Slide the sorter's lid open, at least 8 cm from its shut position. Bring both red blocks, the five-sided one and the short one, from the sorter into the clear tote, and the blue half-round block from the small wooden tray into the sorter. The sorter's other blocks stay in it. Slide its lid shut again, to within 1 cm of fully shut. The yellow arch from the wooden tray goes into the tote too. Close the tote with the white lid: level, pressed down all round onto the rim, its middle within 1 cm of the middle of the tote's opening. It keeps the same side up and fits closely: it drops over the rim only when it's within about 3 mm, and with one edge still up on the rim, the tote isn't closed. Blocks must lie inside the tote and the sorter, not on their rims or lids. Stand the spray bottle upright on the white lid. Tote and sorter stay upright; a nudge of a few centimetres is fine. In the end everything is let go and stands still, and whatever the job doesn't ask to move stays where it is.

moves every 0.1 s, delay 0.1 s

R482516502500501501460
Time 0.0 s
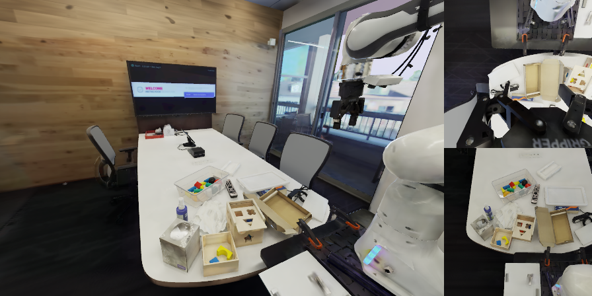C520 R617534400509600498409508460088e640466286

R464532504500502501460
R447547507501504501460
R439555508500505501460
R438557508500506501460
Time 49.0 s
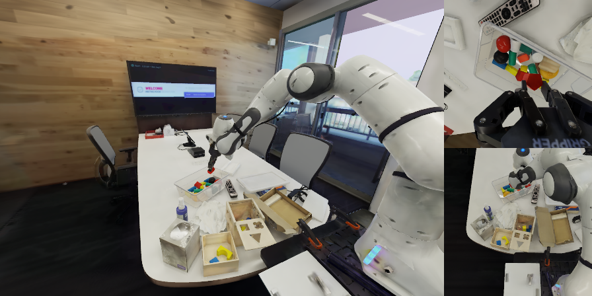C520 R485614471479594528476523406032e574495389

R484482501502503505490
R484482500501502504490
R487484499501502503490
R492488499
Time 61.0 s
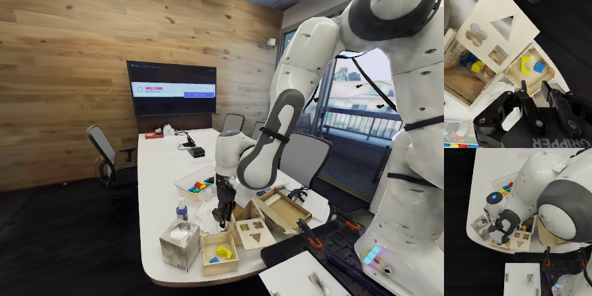C520 R506619369500600500443500418034e576465352

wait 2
R498514498504499496509
R497529496508498492509
R496535495510497491506
R496543497509497493500
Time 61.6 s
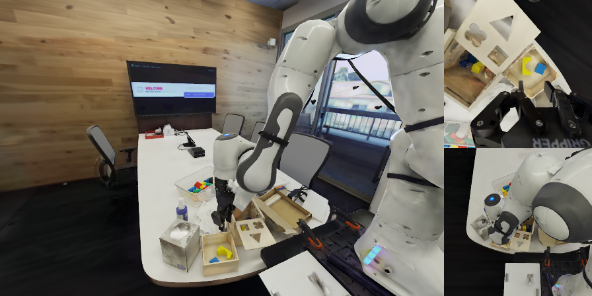C520 R506622368504600503444505417043e574467351

R497547502507498495500
R499543507505499497500
R498545511504499499500
R497546511503499501500
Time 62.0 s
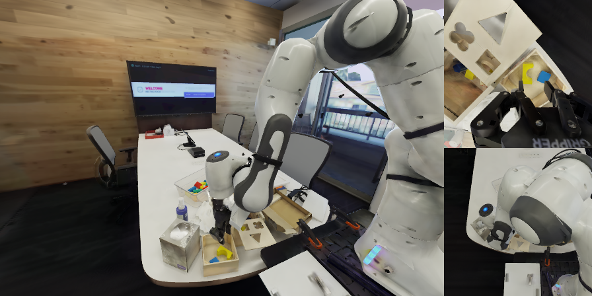C520 R507636367511599508445512417043e563477349

R496536509503499502500
R496534506503499502500
R495530505503498502500
R495523504503498502500
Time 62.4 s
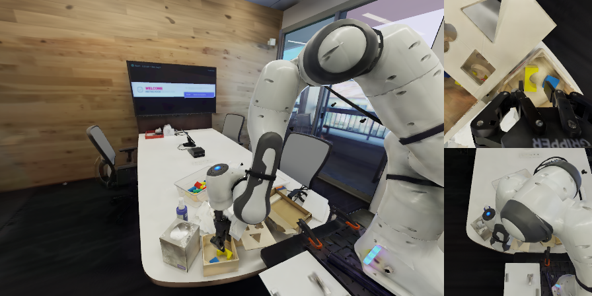C520 R507647368511599508445512417043e557484351

R495521505503498502500
R496519505503499502500
R496516505503499502500
R496514505503498502500
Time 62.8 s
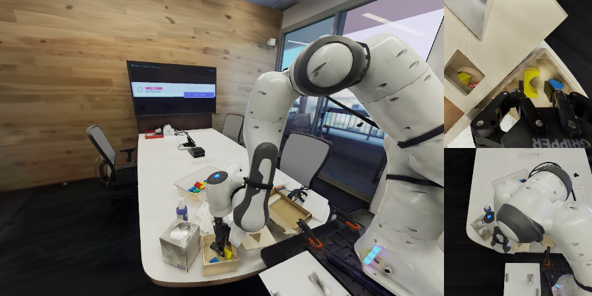C520 R507653368511599508445513417043e554489351

R496512505503498503500
R496511505502498503500
R497510505502498502500
R497508504502498502500
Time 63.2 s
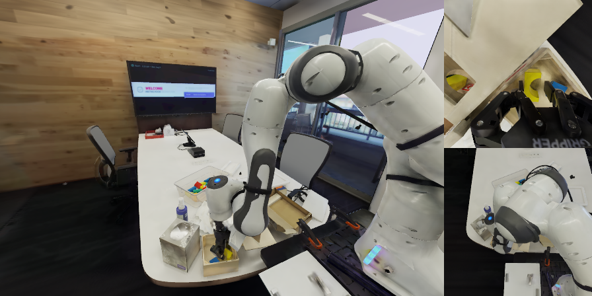C520 R507657368511599508445513417043e552492351

R497507505502498502500
R497506505502499502500
R497504505503499502500
R497502504503499502500
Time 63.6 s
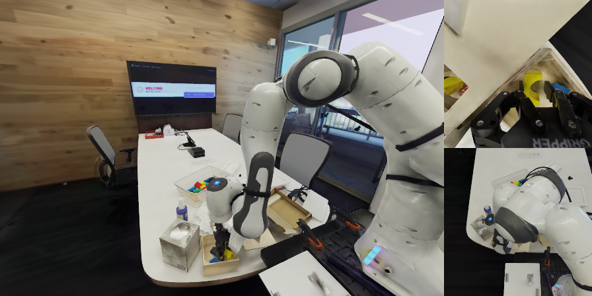C520 R507659368511599508445513417043e551494351

R497501504502498503500
R497500504502498503500
R497500504502498502500
R498499504502498502500
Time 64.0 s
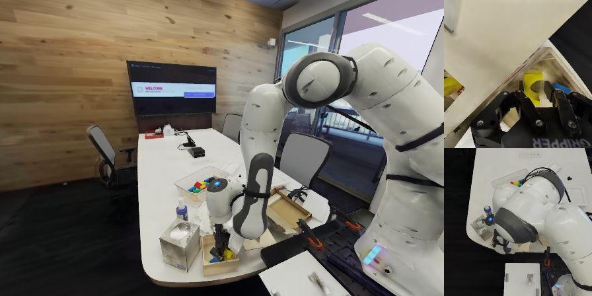C520 R507659369511599508445513417043e551495351

R498499503502499502462
R499500501502499501462
R501500500501500500465
R501500499500500500476
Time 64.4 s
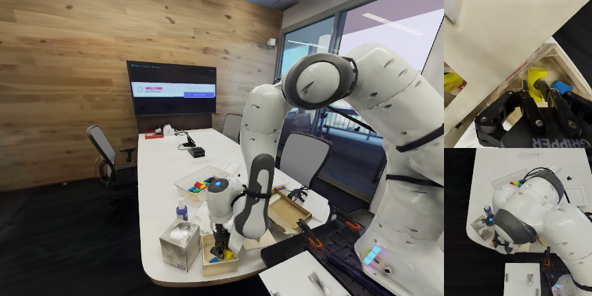C520 R506659370509599510446514417020e550495351

R501499499500500500486
R502499499500500500489
R502499499500500500489
R502499499500500500489
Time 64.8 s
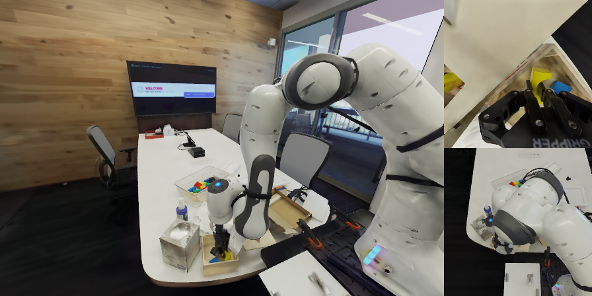C520 R506659370509599510446514417016e550495350

hold
hold
hold
hold
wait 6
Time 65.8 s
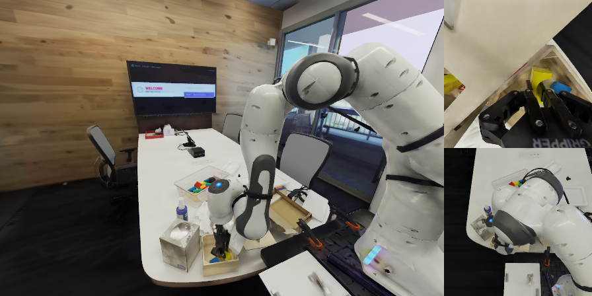C520 R507659369509599510446513417016e550495350

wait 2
R500492501
R500485500
R499471499
R497458499
R497445498
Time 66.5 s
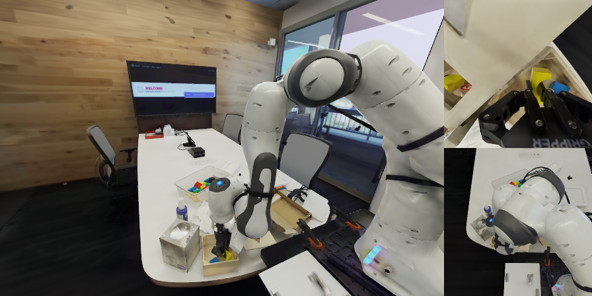C520 R507656369508599510446513417016e552492349

R498436497
R500425497
R502417498
R503417510499500499490
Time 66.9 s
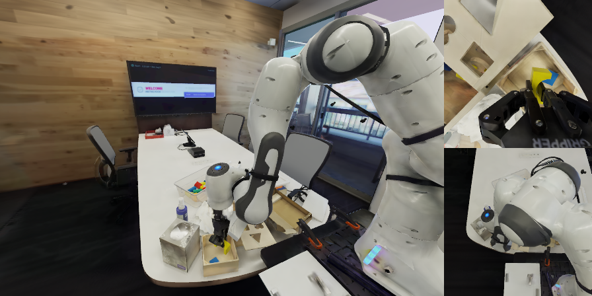C520 R504638369508599512445514417016e561479348

R503420521499500501490
R501440542500500503490
R499461557501500505490
R496479568501500506490
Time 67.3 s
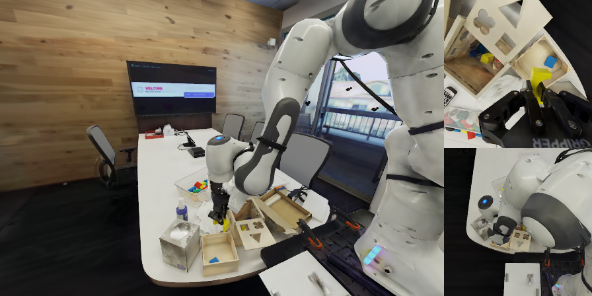C520 R503618379504599514444514418016e572468349

R493490574502500506490
R487494577503500508490
R481495579503499509490
R478497580504499509490
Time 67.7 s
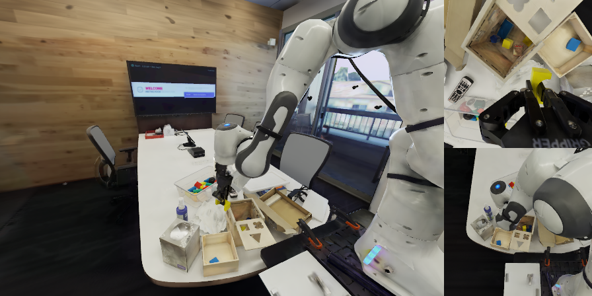C520 R504614400498598517442513420016e576467355

R476499582504499509490
R476500583504499509490
R475500583504499509490
R475500583504499509490
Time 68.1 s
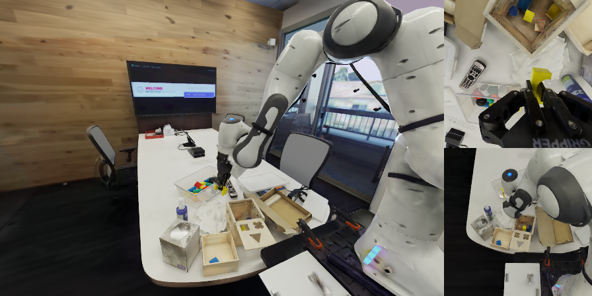C520 R502612421492597522440513421016e576470362

R474500582504499510490
R473501582503499510490
R472501583503500510490
R472501584503500511490
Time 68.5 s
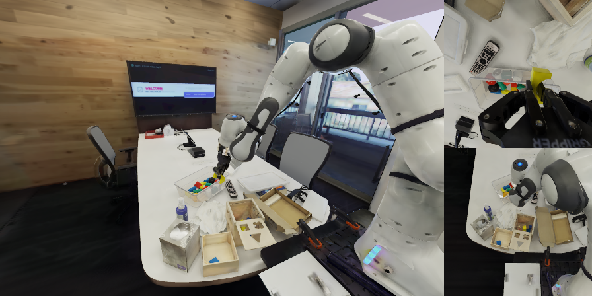C520 R499610446484595527439512422016e577476373

R472500585504500511490
R473501579504499511490
R475501573503499510490
R477502558502499508490
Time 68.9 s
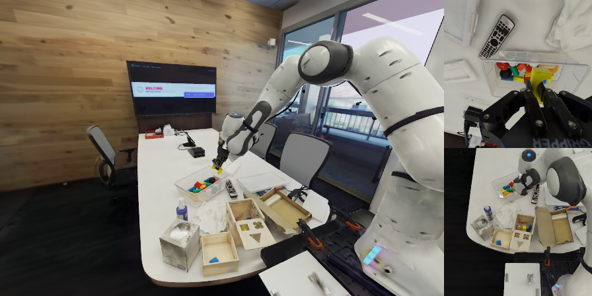C520 R496608468477592532437511423016e578484383

R478503545501499507490
R481503529500499505490
R484503518500499504490
R487502511499499503490
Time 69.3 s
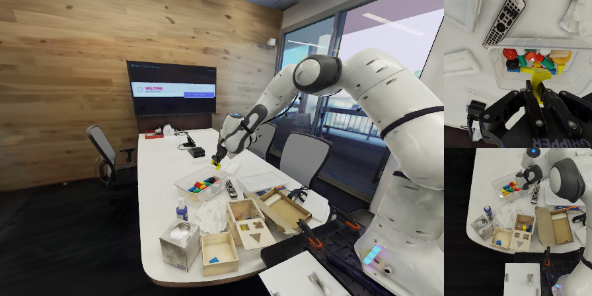C520 R494609477474590533437510423016e579490388

R489502509
R490501508
R491501508
R494502507
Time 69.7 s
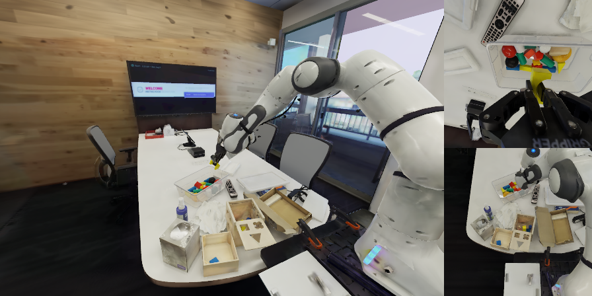C520 R492609478472590533437509423016e578491389

R497502505
R499502503
hold
hold
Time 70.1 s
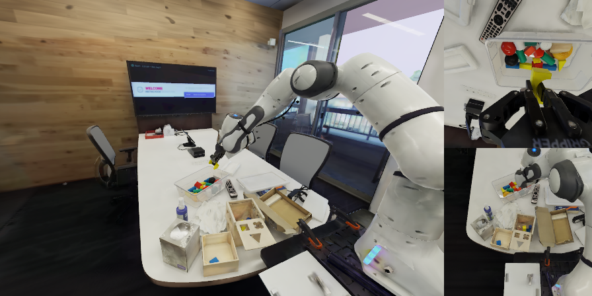C520 R491609480471590533437508423016e578493390

R500499498
R501499498
R501499498
R501499498
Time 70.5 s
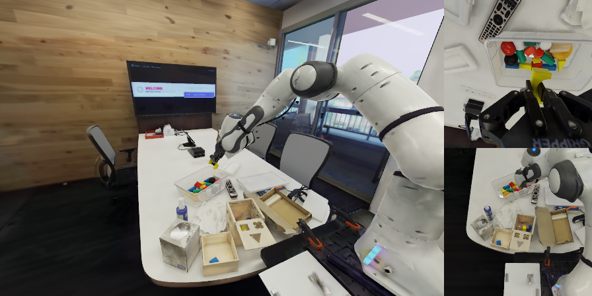C520 R490610480471590532437507422016e578494391

R501499498
R501499498
R501499498
R501499498
R497512503
R492526509
R487538514501500500490
R486536516
R484540520
R482541523503500501490
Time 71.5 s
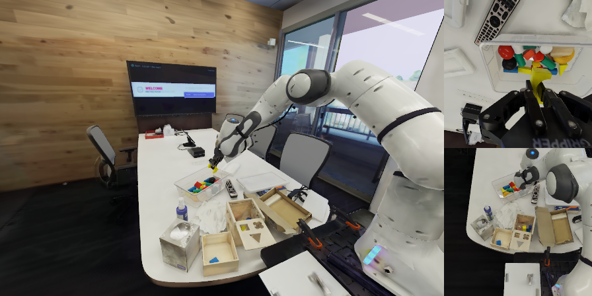C520 R489619481472591531437507422016e576501393

R480544525503500502490
R483536522503500501490
R484538520503500501490
R486537518503500501490
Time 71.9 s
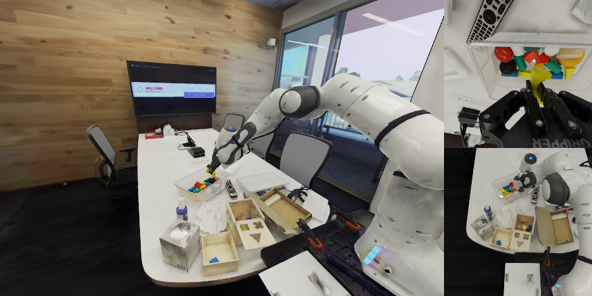C520 R485629485471590532437507423016e573513395

R488536516503500501490
R490527514
R493524511
R495521509
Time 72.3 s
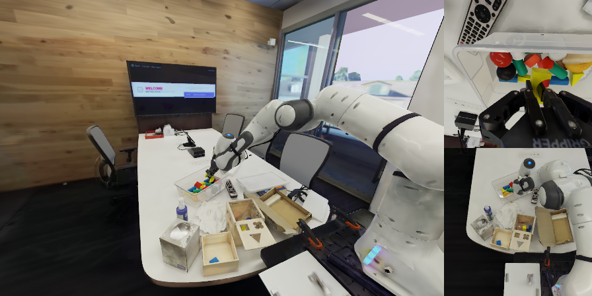C520 R483637486471590532437507423016e572522396

R496519508
R497518507
R497515507
R498514506
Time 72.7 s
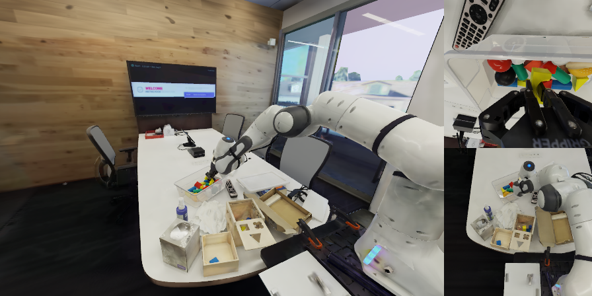C520 R483642487471590532437507423016e571527396

R498513506
R498513505
R498512505
R498510505
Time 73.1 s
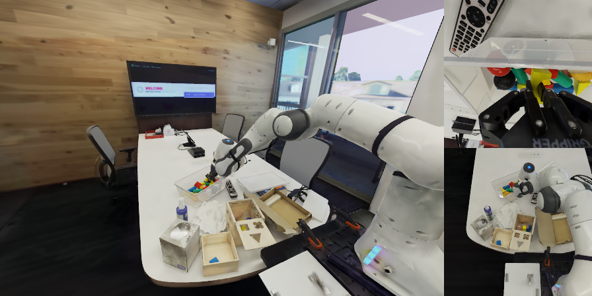C520 R483645486471590532437507423016e571530396

R498507506
R498504506
R497503506
R498503506
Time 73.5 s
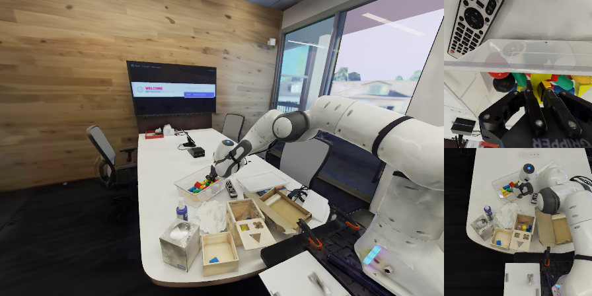C520 R483646487471590532437507423016e571531396

R498503505
R498503504
R498503503
R498501502
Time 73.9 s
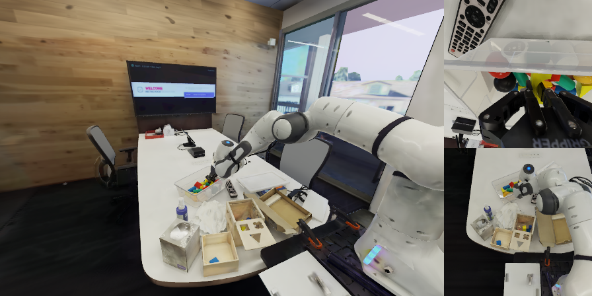C520 R483647487471590533437508423016e571532396

R499500502
hold
hold
hold
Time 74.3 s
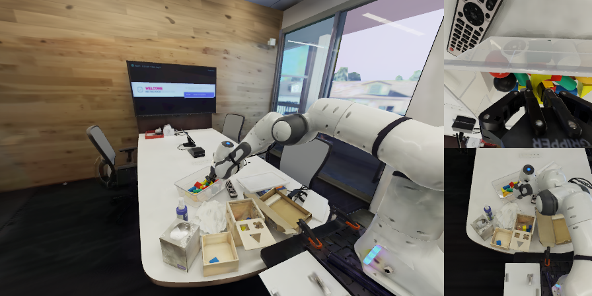C520 R483647488470589534437509423016e570533396

hold
hold
R500499499500500500514
R500499499500500500509
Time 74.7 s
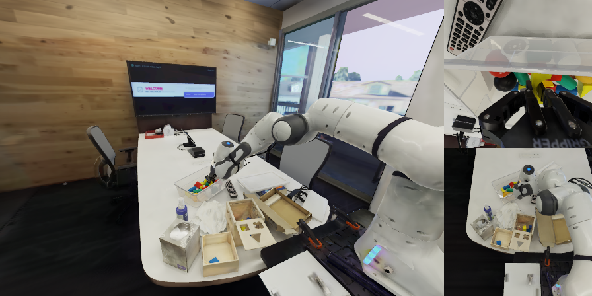C520 R483647488470589534437509423016e570533396

R501500499500500500509
hold
hold
hold
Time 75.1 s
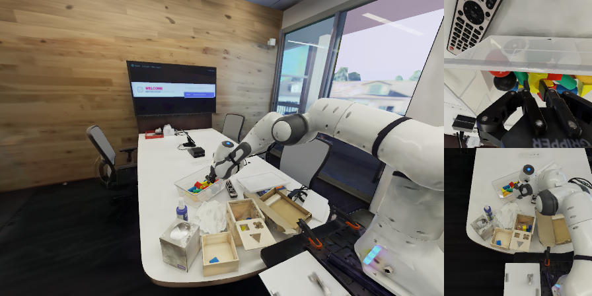C520 R483647488470589534437509423025e570533396

hold
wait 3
R504491496
R507482492
R512461487
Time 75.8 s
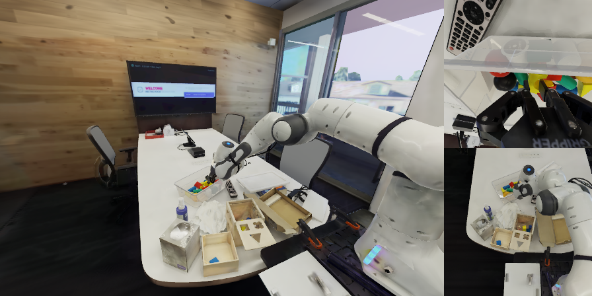C520 R483647488469589535437509423025e571532396

R516441482
R521426477495502496500
R526417471492505494500
R530422456490507492500
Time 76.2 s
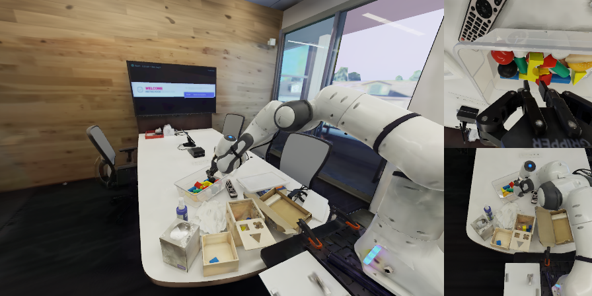C520 R484633487468588536437509423025e571518395

R532430443488508490500
R529452424488508490500
R525471412488507491500
R521489405489507492500
